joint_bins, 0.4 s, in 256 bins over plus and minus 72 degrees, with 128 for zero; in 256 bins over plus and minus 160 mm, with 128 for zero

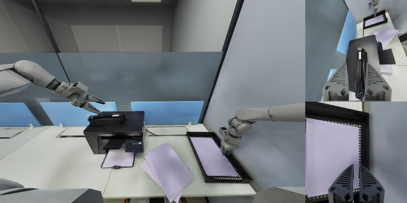R joints 36 -72 -145 -89 113 -45 -24, 280 -532 56, 9 -21 -97, -1 -98 21, 20. L joints 60 88 -4 -91 -28 0 -78, 392 381 403, 41 -49 -77, -90 -9 -42, 73. Base. Camera -120 25 714, 89 0 -46, 0 -100 0

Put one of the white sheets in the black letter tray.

129 127 128 128 128 127 127 45 128 128 128 128 128 128 128 156 128 128 128
